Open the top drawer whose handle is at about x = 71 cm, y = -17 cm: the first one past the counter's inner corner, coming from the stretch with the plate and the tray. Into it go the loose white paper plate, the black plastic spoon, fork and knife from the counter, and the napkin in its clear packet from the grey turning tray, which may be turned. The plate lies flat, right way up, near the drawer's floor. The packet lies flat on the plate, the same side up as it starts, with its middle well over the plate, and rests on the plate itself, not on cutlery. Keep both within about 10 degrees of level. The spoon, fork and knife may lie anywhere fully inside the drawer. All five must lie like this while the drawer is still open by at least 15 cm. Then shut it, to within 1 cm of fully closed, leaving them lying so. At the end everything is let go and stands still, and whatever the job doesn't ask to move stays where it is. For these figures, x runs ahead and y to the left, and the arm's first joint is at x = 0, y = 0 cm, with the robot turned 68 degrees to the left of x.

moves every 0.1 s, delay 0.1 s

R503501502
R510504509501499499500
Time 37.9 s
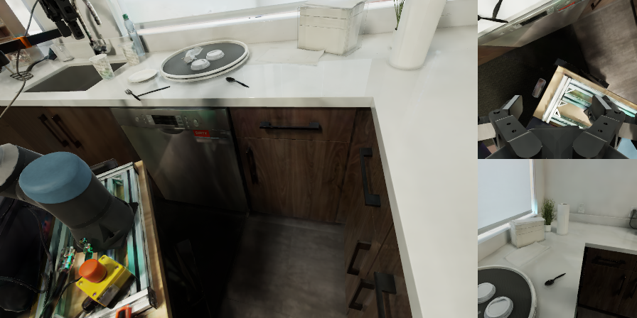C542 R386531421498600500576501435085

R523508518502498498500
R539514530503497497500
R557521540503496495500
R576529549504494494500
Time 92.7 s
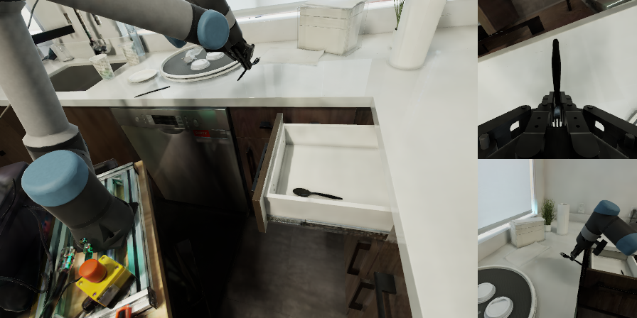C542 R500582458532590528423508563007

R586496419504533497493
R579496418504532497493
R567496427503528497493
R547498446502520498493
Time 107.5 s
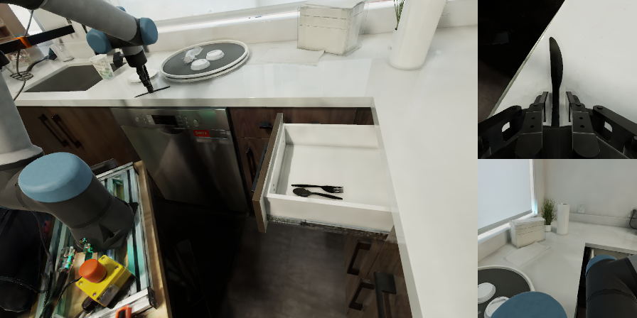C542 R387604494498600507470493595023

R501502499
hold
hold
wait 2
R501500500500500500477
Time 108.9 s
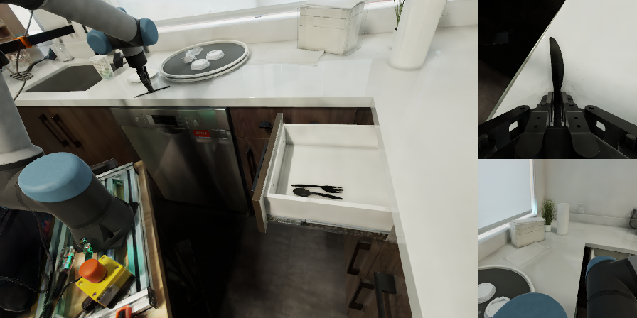C542 R387604494498600507470493595009

hold
hold
hold
R500495500
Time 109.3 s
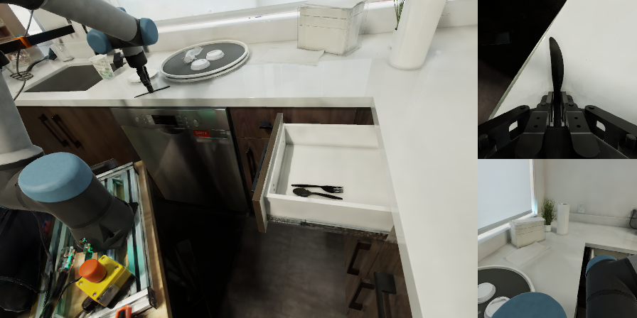C542 R387604494498600506470494595009

R500492501
R500486501
R500480501
R500476501
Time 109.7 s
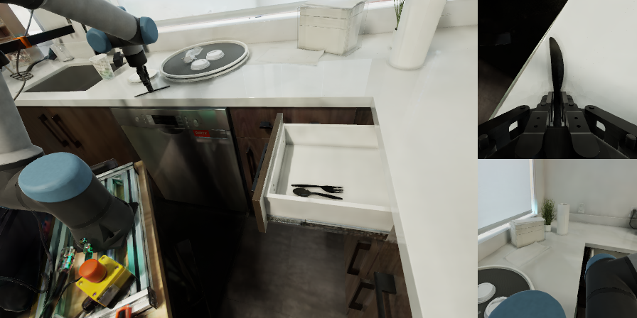C542 R387603493498600505470494595009

R500473501
R502473499
R504473497
R507474494
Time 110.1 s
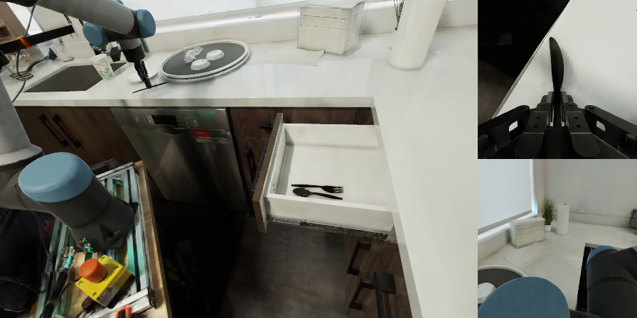C542 R387598493498600505470494595009

R508475493
R509475492
R509475492
R507480494
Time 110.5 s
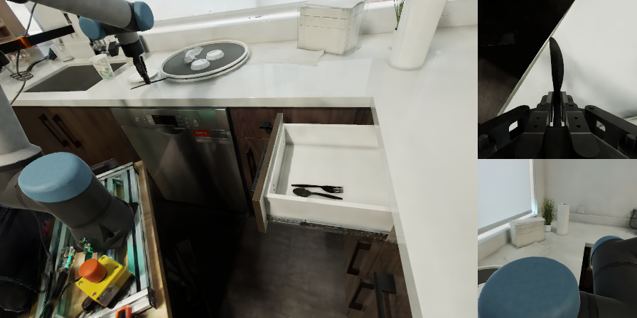C542 R389593491498600505470494595009

R504485496
R502490498
R501493500
R500495500
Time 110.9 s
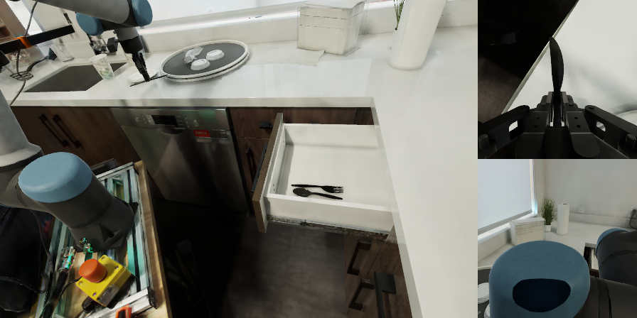C542 R391589490498600505470494595009

R500497501
hold
hold
hold
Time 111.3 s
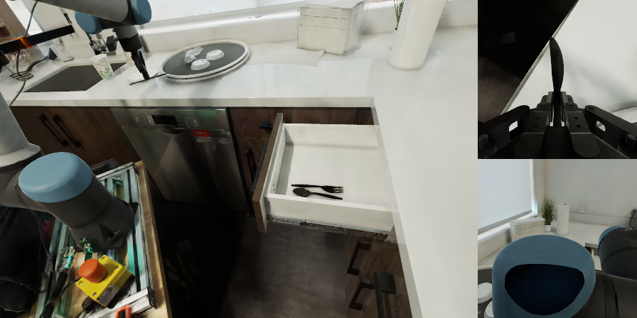C542 R391588490498600506470494595009

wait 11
R506500500500501500491
R524501500501503499491
R551502499501506499491
R586504496501509498491
R620506489500512498491
R603506489500510498491
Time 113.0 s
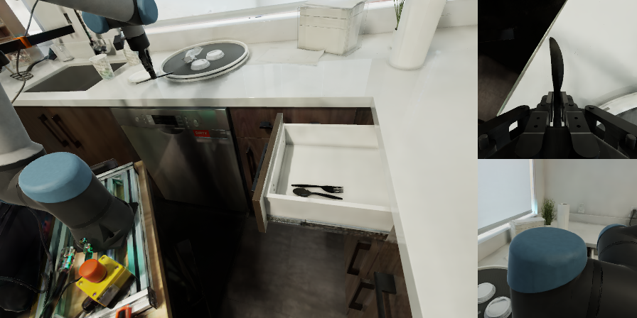C542 R401589490499600507474493596009

R626507479500512497491
R647507465499514497491
R622506469499512497491
R644507451499515497491
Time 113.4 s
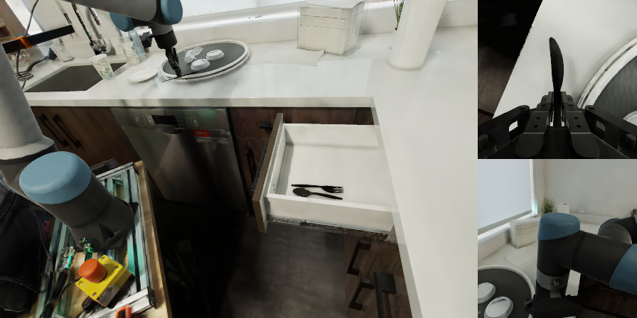C542 R431590486502600507483493598009

R607505460499511498491
R629506441499514497491
R598504452499510498491
R622506430499513497491
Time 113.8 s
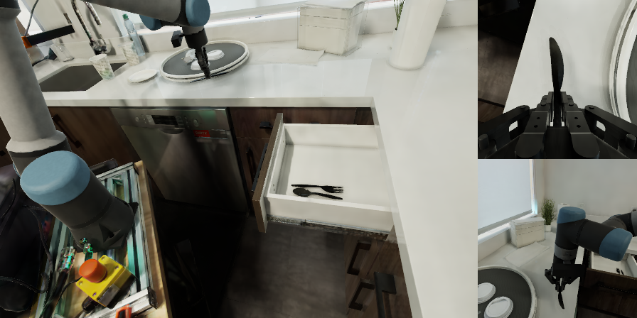C542 R461591475504600506494494600009

R593504443499510498491
R614506419499513497491
R587504435499511498491
R603506411498513498491
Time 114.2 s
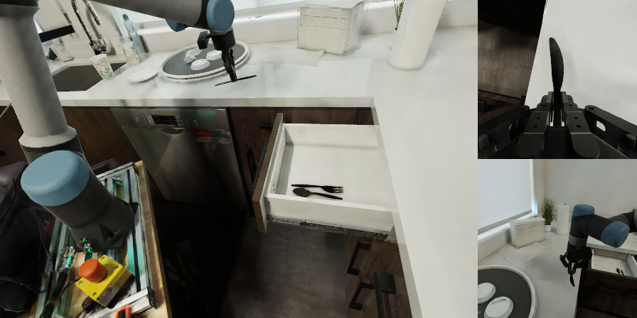C542 R486593460507600505503495600009

R577505429498510498491
R589506408498512498491
R593506391498514498491
R575505409498511498491
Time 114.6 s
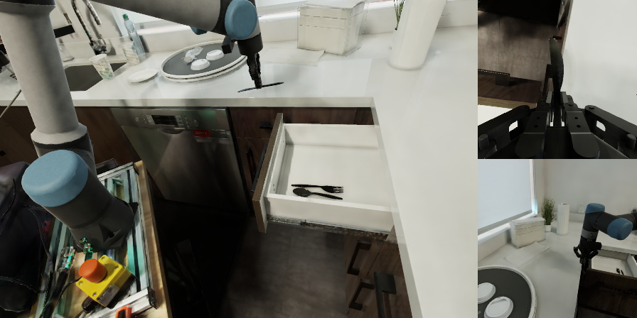C542 R507594441509600502513496599009

R574505400498512499491
R565505401498511499491
R557504406498510499491
R544503423498508499491
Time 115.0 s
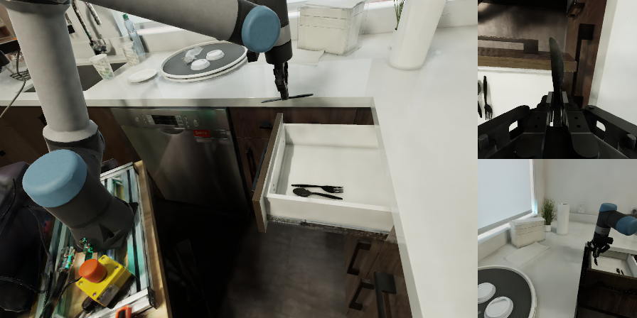C542 R525595417510599500523498597009

R529502446499506499491
R517501468499504500491
R509501482
R504501491
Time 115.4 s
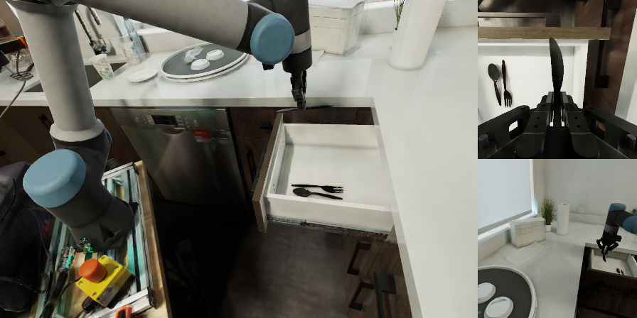C542 R534596402511599498528498596009

R502501495
R501500497
R500500498
hold
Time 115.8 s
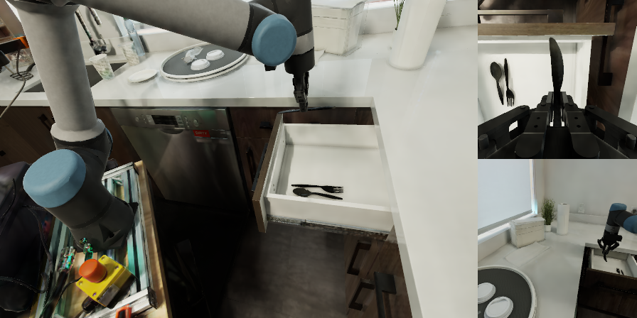C542 R534596401511599498529499596009

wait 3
R504513489
R511546458502499503491
R515588419504499505491
R513582424504499505491
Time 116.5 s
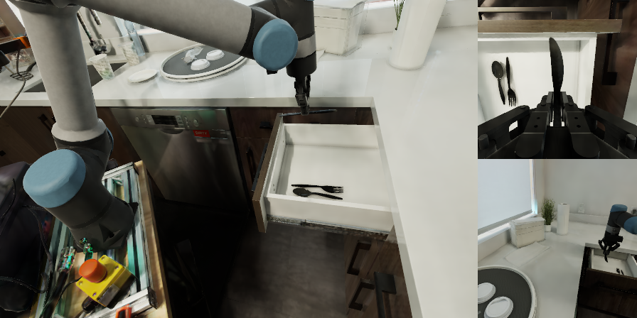C542 R535599397510600498529499596009

R507605401506500506491
R502580425505500505491
R494587416506500505491
R489575427506500504491
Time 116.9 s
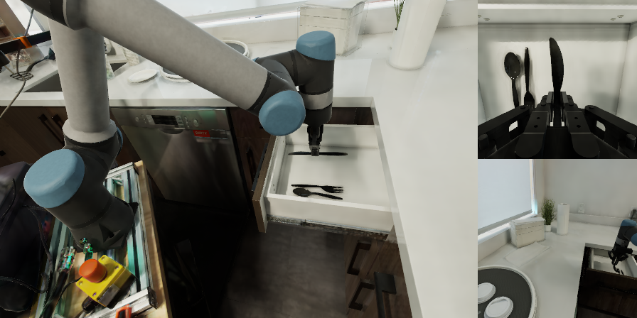C542 R538622376505600502529497596009

R490556446504500503491
R491537465503500502491
R494521481
R496511492
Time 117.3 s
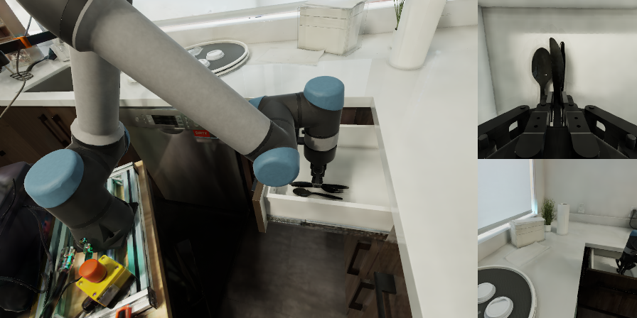C542 R536636361502600506529494596009

R498506497
R498503499
R499502500
hold
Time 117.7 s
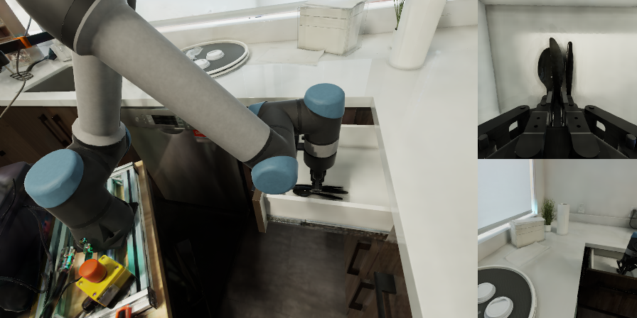C542 R535638360502600506529493596009

hold
hold
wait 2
R500499501500500500514
R500499501500500500514
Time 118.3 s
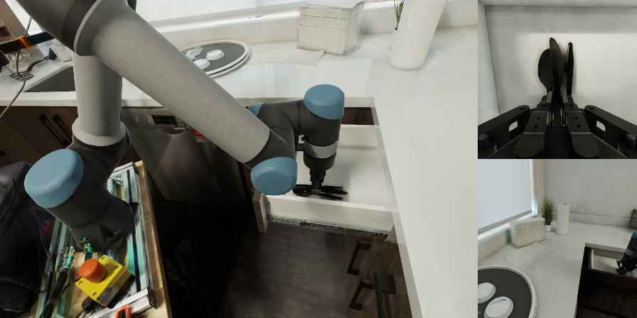C542 R535638360502600507529493596009

R500499501500500500514
R500499500500500500514
R500499500500500500512
hold
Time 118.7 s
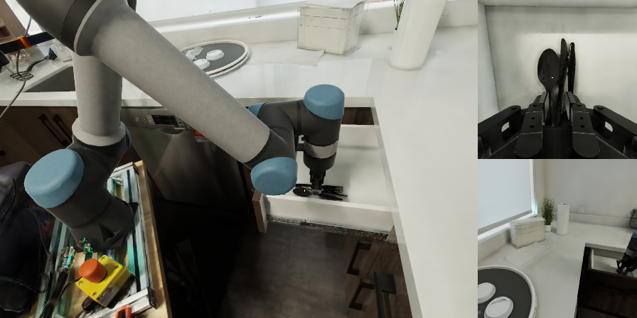C542 R535638360502600507529493595023

hold
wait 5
R501494500
R501488500
R501484500
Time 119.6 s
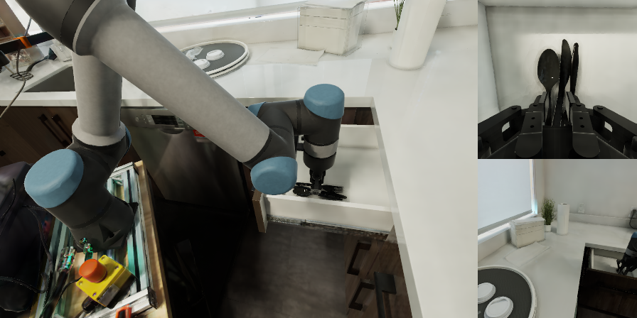C542 R535638360502600507529493595023

R500487500
R500490500
R500495500
R500497500
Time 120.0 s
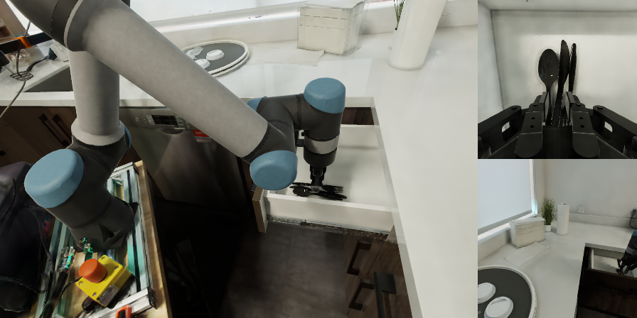C542 R535635360502600507529493595023

hold
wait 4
R502500502
R505498507500501501500
R509494515500503502500
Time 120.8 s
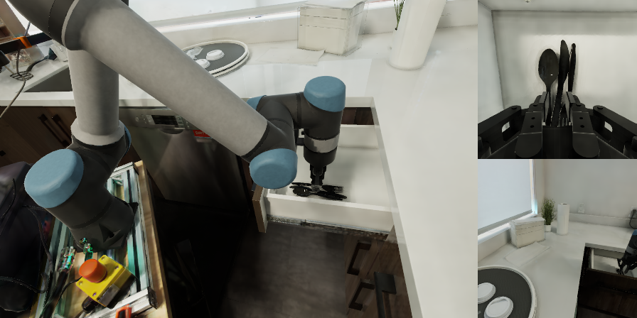C542 R535634360502600507529493595023

R514490525500505504500
R519485536499507505500
R523480549498508507500
R525474561498510508500
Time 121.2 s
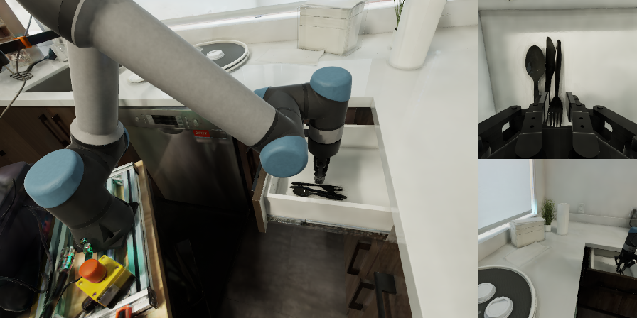C542 R539631365500600506532494594023

R525468573497512509500
R523461585495513510500
R518454596494515511500
R510447606492516512500
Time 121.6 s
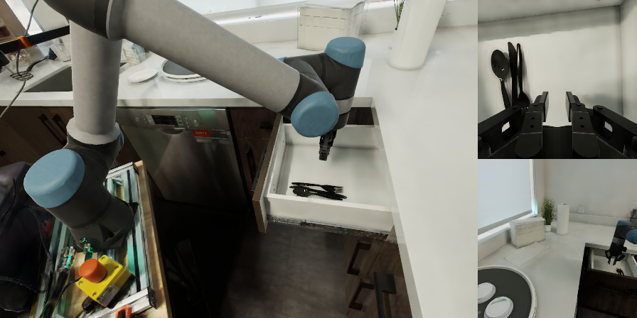C542 R546622382494600505541498591023

R501441614491517512500
R496454589492513509500
R487449593491513508500
R477444597489514508500
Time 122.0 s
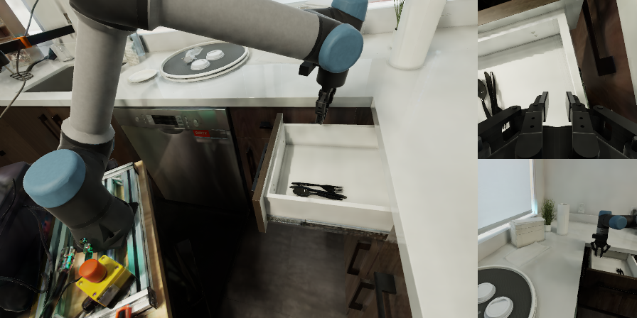C542 R548609407485599500552508585023

R464435607487515508500
R468448585489512506500
R456443588487513506500
R445439589486513505500
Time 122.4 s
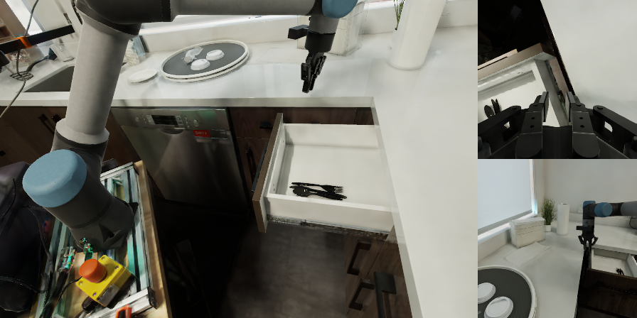C542 R542594430479598493561518577023

R430431594484515504500
R441445574487512503500
R430442572485512502500
R421441567484512501500
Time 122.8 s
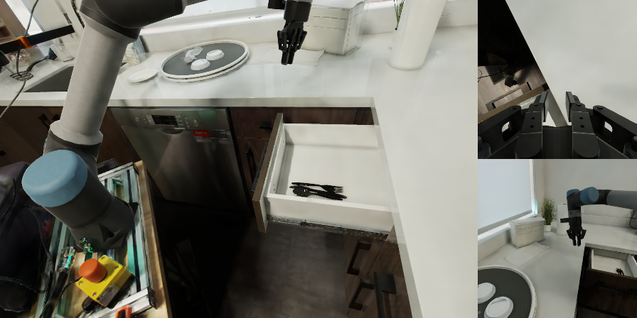C542 R528578451474596485568529567023

R409436566483512500500
R426451550486510500500
R420450545486510498500
R416451539485509497500
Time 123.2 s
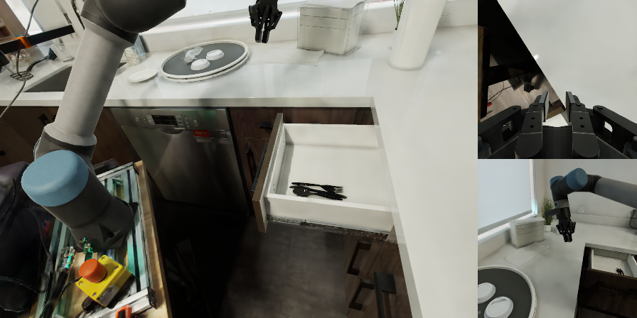C542 R509563467472593476574537557023

R410450535485509496500
R407450530484509496500
R409454523485509496500
R417460517487508495500
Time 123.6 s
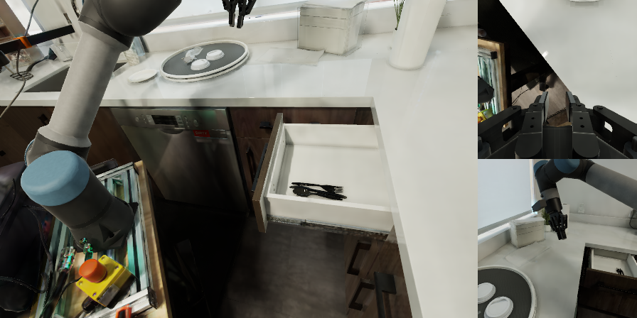C542 R489550476473590467579541546023

R428467511488507496500
R443475507491505496500
R459484504493504497500
R474492502495502498500
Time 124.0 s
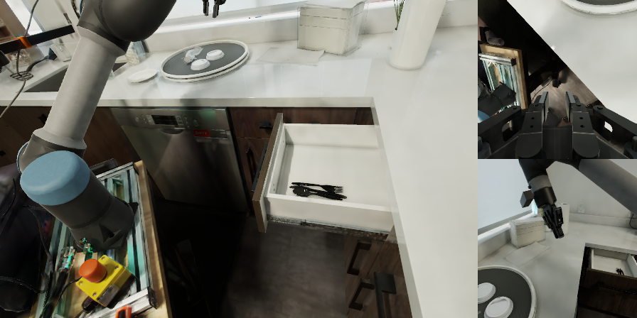C542 R470540479474588460583542537023

R486497501497501499500
R494501501
R498503501
R500504501
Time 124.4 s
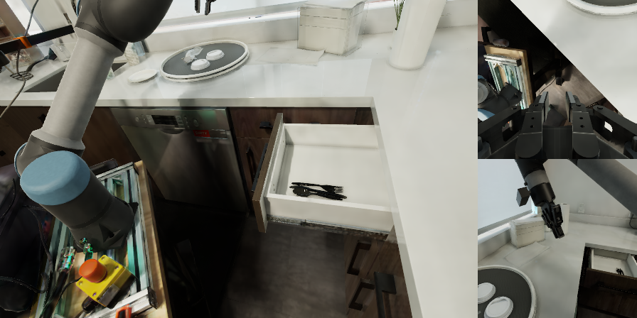C542 R465538479474587458584541535023

R500504501
R501504501
R501503501
R501502501
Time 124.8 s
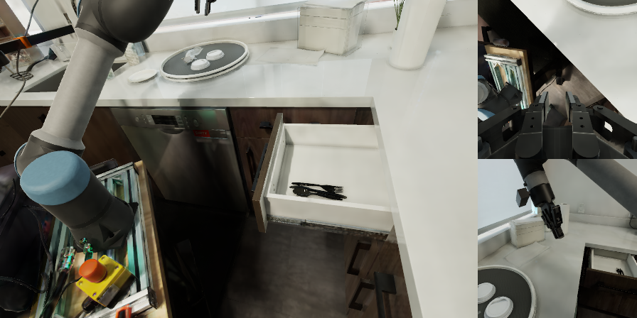C542 R465539479474587458584542535023

hold
hold
hold
hold
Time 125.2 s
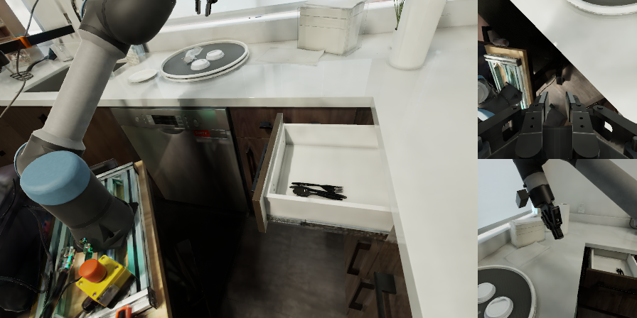C542 R466539480474587458584542535023

hold
R497502510502501499500
R488509537508505496500
R473518576517510492500
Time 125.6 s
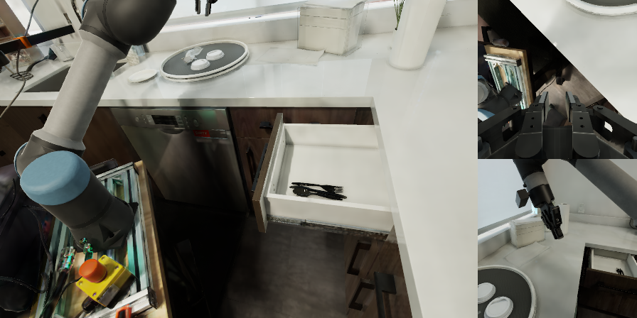C542 R465539480474587458584541535023

R453524617527515490500
R457520604525513492500
R439518624531515494500
R452512592524510496500
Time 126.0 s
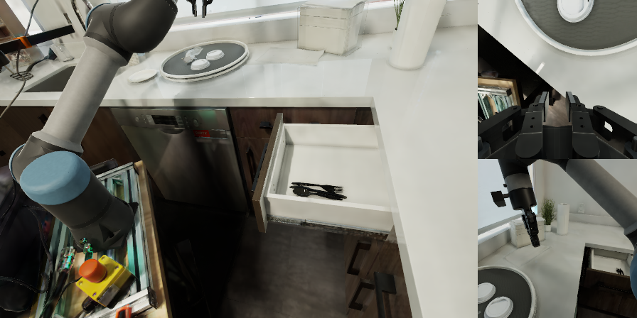C542 R458544502478595476590529532023

R434509606528512498500
R420504610531512501500
R433502588525509502500
R428498582525508504500
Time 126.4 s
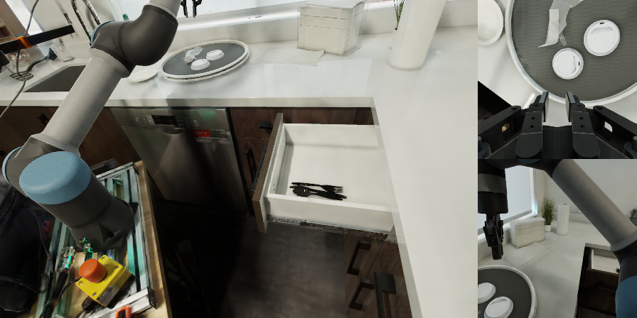C542 R443547527480598500594519529023

R440496562520506504500
R457497543514504503500
R472497527509502502500
R485499515505501501500
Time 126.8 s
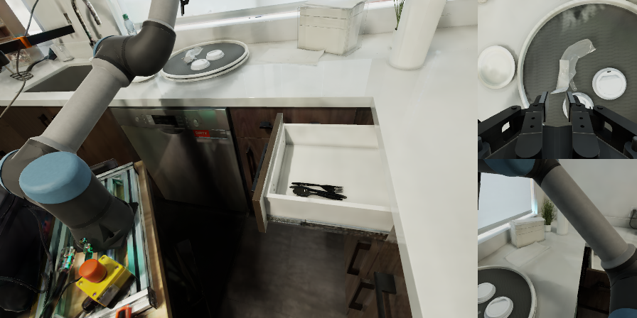C542 R429546543478596518595517527023

R493499508
R497500504
R498500503
hold
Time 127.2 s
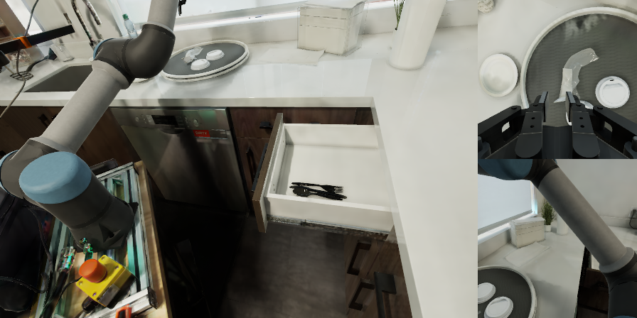C542 R426546546477595521595517526023

hold
hold
hold
hold
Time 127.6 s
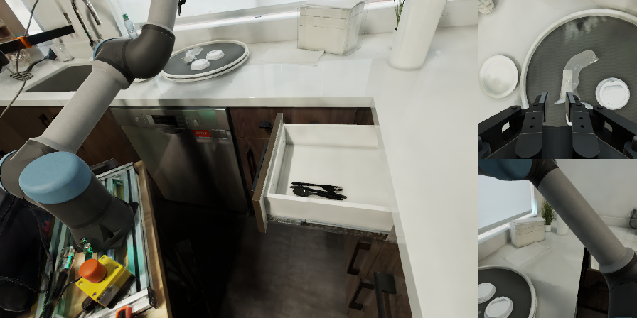C542 R426546547477595522595517527023

hold
R486511502498500500500
R448539506493500500500
R396578507487500500500
R402573506488500499500
R364601497484500498500
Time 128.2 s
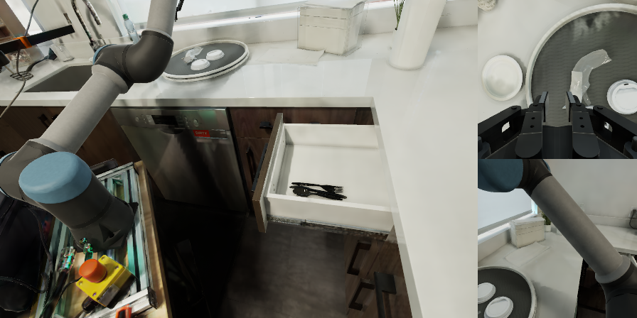C542 R415554548477596517595518526023

R394578494488500498500
R368597481485500496500
R400574481489500496500
R389583471488500495500
